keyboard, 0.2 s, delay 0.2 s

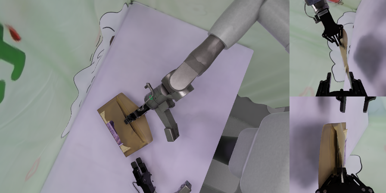R -62 813 28, -62 68 -39, -58 -73 -36, 4. L -27 823 -125, -43 1 90, 30 94 13, 45. Camera 939, 0 99 15, 100 0 0

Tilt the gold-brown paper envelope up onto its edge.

R> s1 x4
